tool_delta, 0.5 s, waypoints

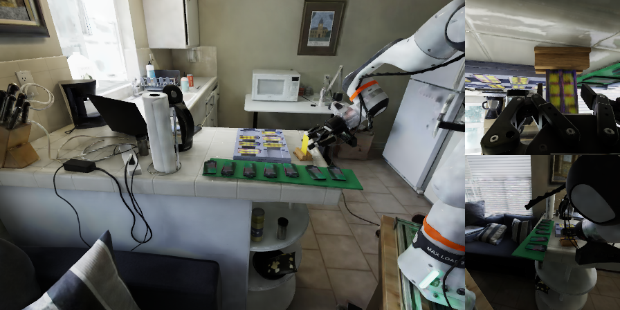R 320 398 895, -83 55 -12, 14 0 -99, 62. Camera 460, 0 45 89, 100 -1 0

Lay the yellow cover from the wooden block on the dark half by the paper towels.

R480501485500565500523
